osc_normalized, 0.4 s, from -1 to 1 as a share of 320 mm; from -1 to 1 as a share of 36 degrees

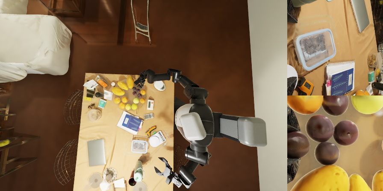R 481 -363 46, 25 31 -92, 76 -65 -1, 46. L 261 446 234, 75 -30 -59, -38 -93 0, 92. Camera 413 -121 1294, 0 -10 -100, -100 -4 0

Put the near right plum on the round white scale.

[-0.061, -0.006, 0.178, -0.001, -0.004, 0.004, 0.12, 0.000, 0.000, 0.000, 0.000, 0.000, 0.000, -1.00]
